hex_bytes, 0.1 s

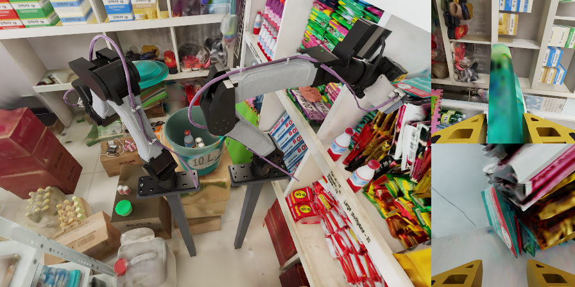R 456 299 463, 94 30 13, -31 95 5, 30. L -426 460 714, -12 7 99, -10 -99 6, 23. Camera 638, 0 76 65, 100 0 0

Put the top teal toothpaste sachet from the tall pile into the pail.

7F58108257EF805803AC6800800800800800800FFF
